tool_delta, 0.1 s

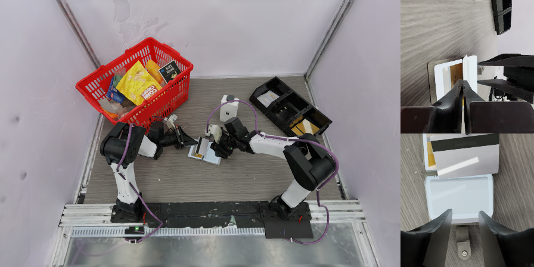R 54 918 442, -63 74 24, 34 -1 94, 39. L -58 916 488, 87 31 39, 38 -91 -13, 0. Camera 952, -3 86 50, 100 3 0

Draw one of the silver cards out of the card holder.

R493498498500496502501 L499501499500499499499
